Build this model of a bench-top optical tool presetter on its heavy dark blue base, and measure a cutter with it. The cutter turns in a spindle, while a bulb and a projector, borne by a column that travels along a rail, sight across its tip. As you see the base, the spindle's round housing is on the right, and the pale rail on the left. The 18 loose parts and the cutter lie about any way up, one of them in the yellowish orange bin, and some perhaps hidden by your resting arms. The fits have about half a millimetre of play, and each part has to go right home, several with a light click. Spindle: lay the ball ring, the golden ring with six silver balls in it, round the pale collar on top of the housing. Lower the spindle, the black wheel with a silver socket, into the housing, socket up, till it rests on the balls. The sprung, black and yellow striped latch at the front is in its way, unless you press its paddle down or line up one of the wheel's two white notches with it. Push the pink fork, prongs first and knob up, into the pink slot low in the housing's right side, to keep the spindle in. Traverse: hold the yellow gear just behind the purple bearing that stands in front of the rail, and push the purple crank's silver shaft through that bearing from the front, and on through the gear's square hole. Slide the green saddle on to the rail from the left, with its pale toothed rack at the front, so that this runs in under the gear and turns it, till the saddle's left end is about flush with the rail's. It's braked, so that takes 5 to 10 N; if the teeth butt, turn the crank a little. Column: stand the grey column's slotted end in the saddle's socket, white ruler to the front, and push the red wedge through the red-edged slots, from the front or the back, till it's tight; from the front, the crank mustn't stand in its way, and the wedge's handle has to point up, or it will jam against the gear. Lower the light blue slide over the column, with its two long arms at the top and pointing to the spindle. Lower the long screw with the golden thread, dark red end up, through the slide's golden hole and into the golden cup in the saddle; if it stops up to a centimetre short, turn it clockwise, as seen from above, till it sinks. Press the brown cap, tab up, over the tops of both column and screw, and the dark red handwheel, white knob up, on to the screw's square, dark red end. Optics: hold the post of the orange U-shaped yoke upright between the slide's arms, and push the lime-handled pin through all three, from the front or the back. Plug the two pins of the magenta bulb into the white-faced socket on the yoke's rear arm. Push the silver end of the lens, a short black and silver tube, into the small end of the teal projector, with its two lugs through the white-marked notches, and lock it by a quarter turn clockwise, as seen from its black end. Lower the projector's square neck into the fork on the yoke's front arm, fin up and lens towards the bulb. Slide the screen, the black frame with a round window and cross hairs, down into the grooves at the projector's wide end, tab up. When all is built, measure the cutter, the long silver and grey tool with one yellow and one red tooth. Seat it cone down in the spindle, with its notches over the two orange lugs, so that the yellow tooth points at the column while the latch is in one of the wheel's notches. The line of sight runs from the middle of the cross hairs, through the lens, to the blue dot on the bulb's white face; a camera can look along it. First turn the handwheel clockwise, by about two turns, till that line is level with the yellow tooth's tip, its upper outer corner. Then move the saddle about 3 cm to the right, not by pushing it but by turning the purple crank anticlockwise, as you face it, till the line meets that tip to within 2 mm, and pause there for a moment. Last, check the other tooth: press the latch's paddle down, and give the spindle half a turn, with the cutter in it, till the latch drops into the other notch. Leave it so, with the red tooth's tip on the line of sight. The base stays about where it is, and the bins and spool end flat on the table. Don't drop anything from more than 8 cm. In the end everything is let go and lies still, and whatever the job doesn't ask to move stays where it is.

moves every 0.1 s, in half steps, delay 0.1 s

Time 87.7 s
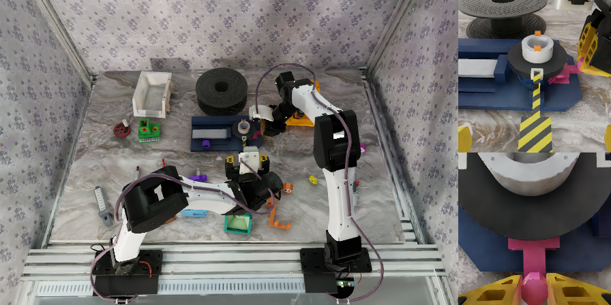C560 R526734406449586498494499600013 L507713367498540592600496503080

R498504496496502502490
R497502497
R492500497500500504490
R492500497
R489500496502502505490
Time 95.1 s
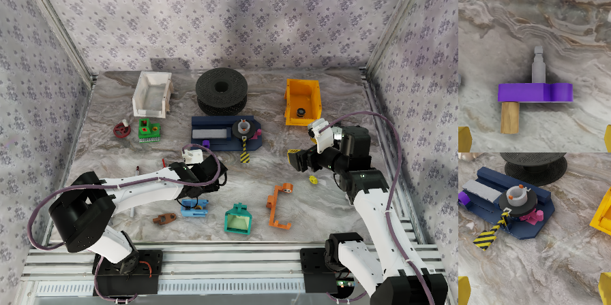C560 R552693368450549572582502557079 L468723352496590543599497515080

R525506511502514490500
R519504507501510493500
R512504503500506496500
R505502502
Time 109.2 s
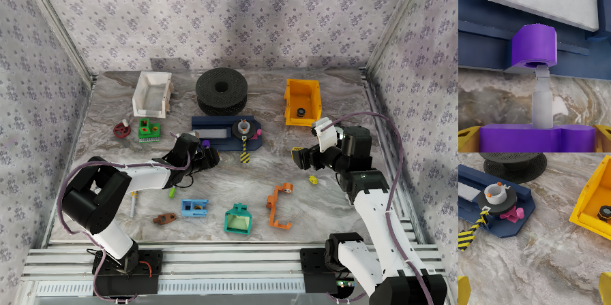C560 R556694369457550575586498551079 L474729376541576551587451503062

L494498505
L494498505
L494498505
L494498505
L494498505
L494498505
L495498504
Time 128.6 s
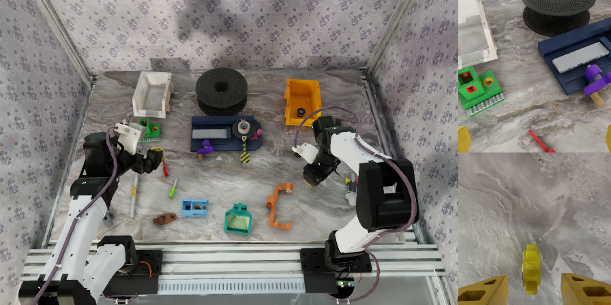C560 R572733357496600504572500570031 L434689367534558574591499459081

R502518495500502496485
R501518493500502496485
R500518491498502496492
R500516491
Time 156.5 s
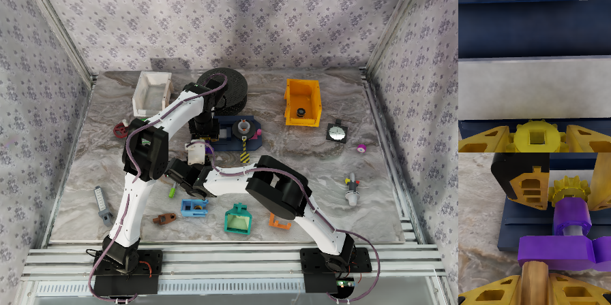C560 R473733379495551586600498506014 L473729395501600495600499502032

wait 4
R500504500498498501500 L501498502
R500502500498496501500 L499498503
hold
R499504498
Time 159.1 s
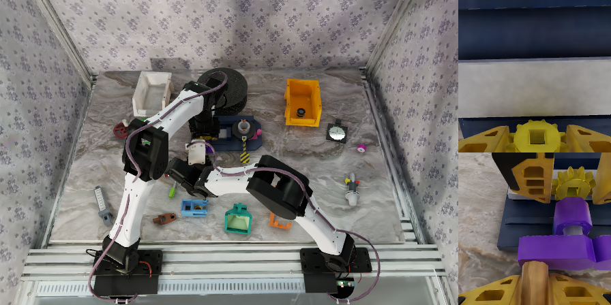C560 R474734379494551586600498508014 L474727396502600496600498502032

L496506500
L497506499
L499506498
L499506498
L497506499
L497506499
L499506498
L499506498
L499506498
L500504500
L500504500
L500504500
R500504500 L499504498
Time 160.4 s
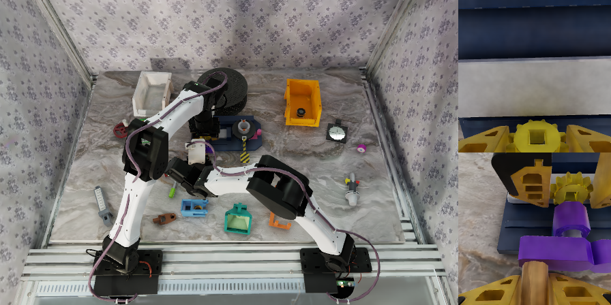C560 R474733380495550586600498507014 L474727396502600496600498501032

R500506500 L500504500
R500506500 L499504498
R500506500 L500504500
R500506500 L500504500
R499506498 L500504500
R499506498 L500504500
R499506498
R500506500
R500506500
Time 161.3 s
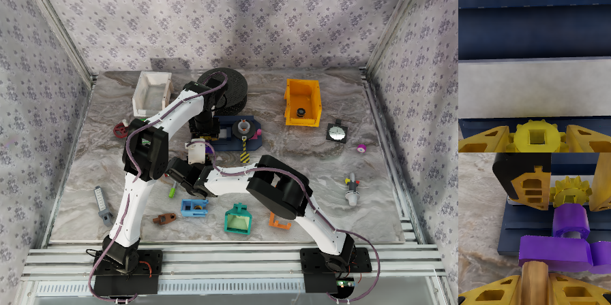C560 R474733380495550587600498507014 L474728396502600495600499501032

R499506498
R499506498
R499506498
R502504499
hold
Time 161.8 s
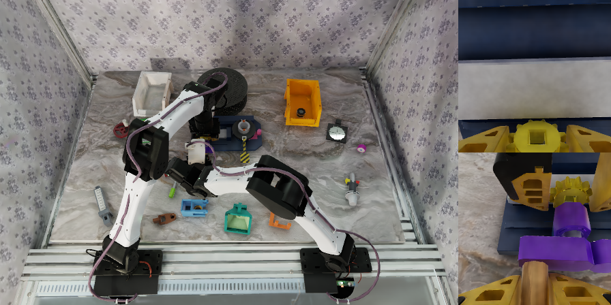C560 R473733380495550587600498507014 L474728396501600495600499501032

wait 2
R503504503500502500500
R508506507501504497500
R509506509
R509504509
R507500510
R507496510
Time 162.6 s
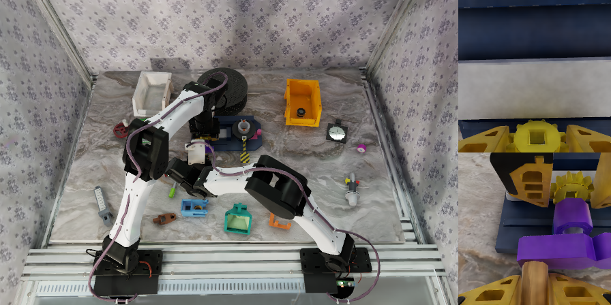C560 R474734380495550586600497507014 L474728396502600495600499501032

R509492511
R509494509
R509496509
R508496512
R508498512
R508500512
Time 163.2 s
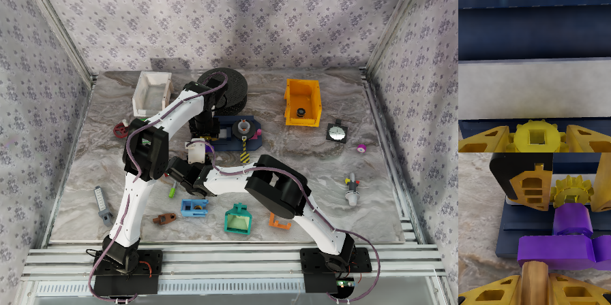C560 R473733381495550587600498506014 L474728396501600496600499501032

R509500509
R509500509
R509500509
R509500509
R509500509
R509500509
R506500508
R508500507
R507500506
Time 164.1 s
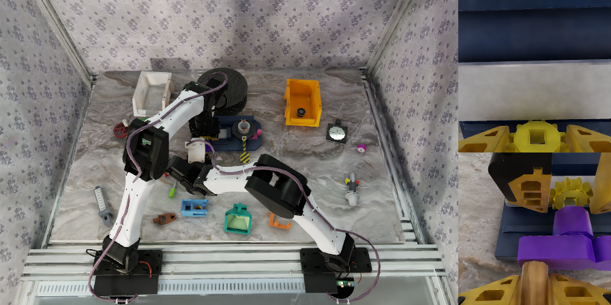C560 R473734381496550587600498506014 L473728396501600496600499501032

R506500504
R506500504
R506500504
R506500504
R506500504
R506500504
R506500504
R506500504
R506500504
R505500502
R507498510 L503500492
R509496516503504501500 L507502486496500500500
R509492520503506503500 L507504481493502499500
R510490526503508503500 L507506477490500498500
R509490524503508503500 L509508472488502497500
R509490524504506505500 L512510468486502498500
R509490524504506505500 L512508468486502498500
R509488524505506506500 L512506468486502498500
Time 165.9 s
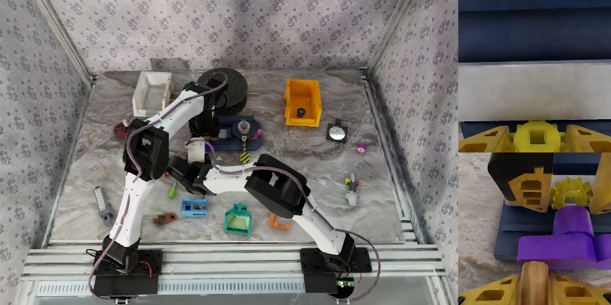C560 R474734381496550586600497507014 L473728396501600495600499501032

R509488524505508506500 L514508472488502497500
R509488524505508506500 L514508472488502497500
R509488524505508506500 L510508474488502497500
R509488524505508506500 L506508475488500497500
R509488524505508506500 L508506474488500497500
R509488524505508506500 L508504474488500497500
R509488524505508506500 L510506474488502497500
R509488524505508506500 L512506473488502497500
R509488524505508506500 L512506473488502497500
R509488524505508506500 L512506473488502497500
R509488524505508506500 L512506473488502497500
R509488524505508506500 L512506473488502497500
R509488524505508506500 L512506473488502497500
R509488524505508506500 L512506473488502497500
R509488524505508506500 L511506475489502496500
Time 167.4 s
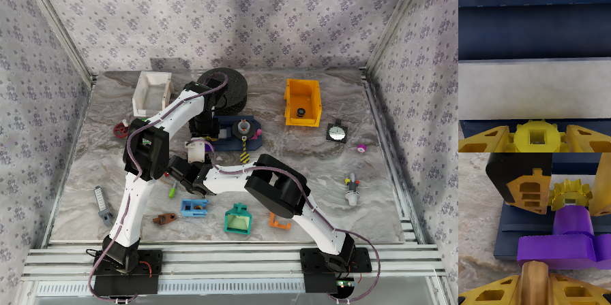C560 R474734381496550586600497507014 L473728396500600495600500501032

R509488524505508506500 L511506475489502496500
R509488524505508506500 L511506475489502496500
R509488524505508506500 L511506475489502496500
R509488524505508506500 L511506475489502496500
R509488524505508506500 L511506475489502496500
R509488524505508506500 L511506475489502496500
R509488524505508506500 L511506475489502496500
R509488524505508506500 L511506475489502496500
R509488524505508506500 L511506475489502496500
R509490524504506505500 L509506472488502499500
R509490524504506505500 L509506472488502499500
R509490524504506505500 L509506472488502499500
R509490524504506505500 L509506472488502497500
R509490524504506505500 L509506472488502497500
R509490524504506505500 L509506472488502499500
R509490524504506505500 L509506472488502499500
R509490524504506505500 L509506472488502497500
R509490524504506505500 L509506472488502499500
R509490524504506505500 L509506472488502499500
R509490524504506505500 L509506472488502499500
R509490524504506505500 L509506472488502499500
R509490524504506505500 L509506472488502499500
R509490524504506505500 L509506472488502499500
R506490519504506505514 L509506472488502499500
R504492514503504503500 L509506472488502497500
R497494503501502502496 L509506481492502497500
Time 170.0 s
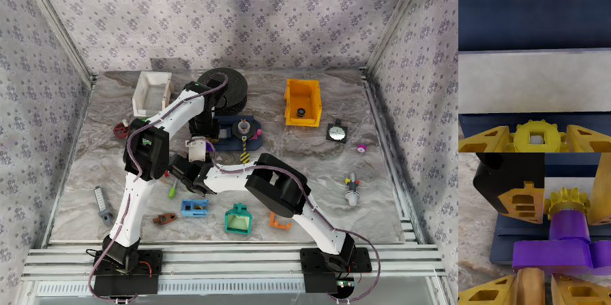C560 R474734382496551586600497506027 L473728393501600490600499501032

R494494496503500501495 L508506494
R490496492503498503495 L508506494
R495494494519500502500 L508506494
R495494494532502503500 L508506494
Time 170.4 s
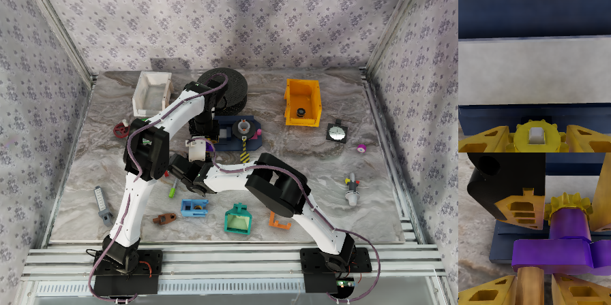C560 R474734382496551586600496506019 L473728393501600490600499501032

R495492494544502504500 L508506494
R496490495550502504500 L508506494
R495490494539502504500 L508506494
R495488494527502505500 L506506495
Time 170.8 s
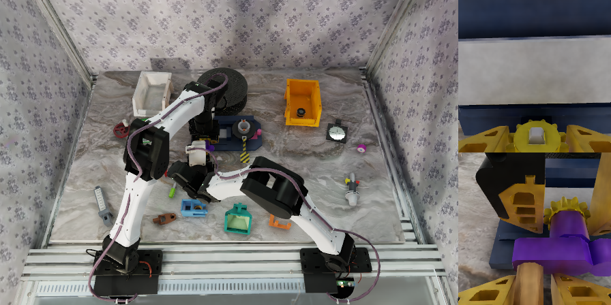C560 R474734383496534594600495506019 L473728393501600490600499501032

R495488494516502506500 L508506494
R494488492510500507500 L506506495
R494488492508500507500 L506506495
R494488492508500507500 L506506495
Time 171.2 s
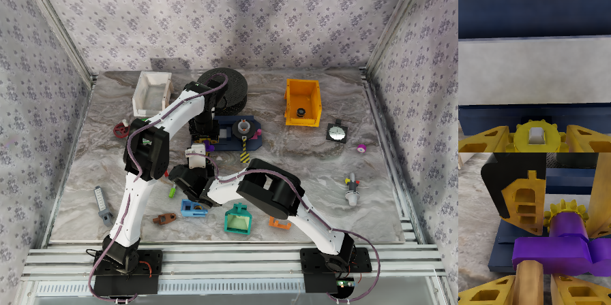C560 R474734384496530595600494506019 L473728393501600490600499501032

R494488492508500507500 L506506495
R494488492508500507500 L508506494
R492488493508500507500 L506506495
R492488493508502507500 L506506495
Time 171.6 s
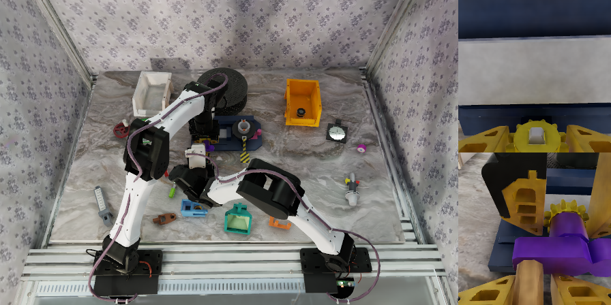C560 R474734384496530595600493506019 L473728393501600490600499501032

R492488493506502508500 L506506495
R492488493506502508500 L506506495
R492488493506500508500 L506506495
R492488493506500508500 L506506495
R495490494505500506500 L506506495
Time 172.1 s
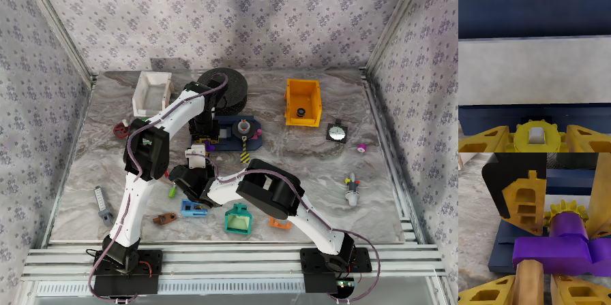C560 R474734384496529596600494506019 L473728393501600490600499501032

R495490494505500506500 L506506495
R495490494 L506506495
R495492494 L506506495
R495496494500498500495 L506506495
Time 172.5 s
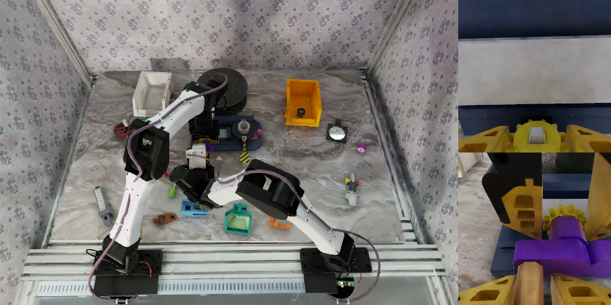C560 R474733384497526596600497504018 L473728393501600490600499501032

R496500495499498498495 L506506495
R498502495497498497495 L508506494
R500504496496498495495 L508506494
R500504496498498495495 L506506495
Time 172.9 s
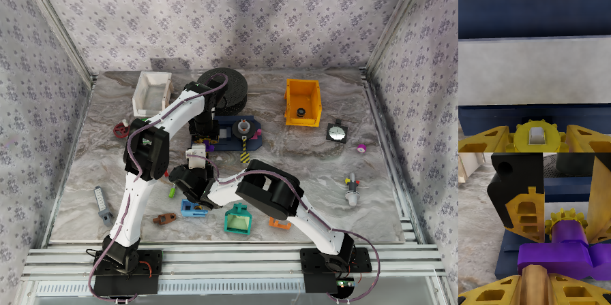C560 R474732384496526597600498504014 L473728393501600490600499501032

R500504496498498495495 L506506495
R500504496498498496508 L508506494
R500504496 L508506494
R500504496 L508506494
